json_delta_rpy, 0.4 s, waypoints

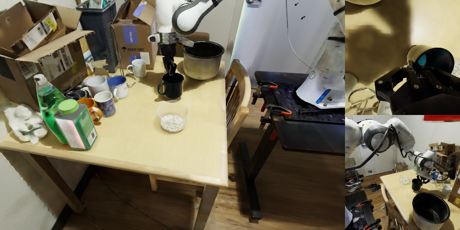R 686 -26 97, -6 10 -99, -47 87 12, 9. Camera 577 784 590, 9 -73 -68, -99 -12 0

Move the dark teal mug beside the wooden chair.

{"arm": {"position": {"x": -92.1, "y": 51.9, "z": 18.5}, "rotation": {"roll": -0.4, "pitch": -0.5, "yaw": 42.6}, "grip": 0.00}}
